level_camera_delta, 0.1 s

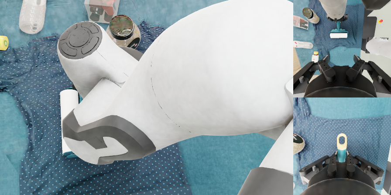R -76 783 279, 7 100 1, 12 0 -99, 27. L -277 541 230, 2 100 -1, 12 -1 -99, 85. Camera 848, 0 93 37, 100 0 0

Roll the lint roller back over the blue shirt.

R502499501500500500473
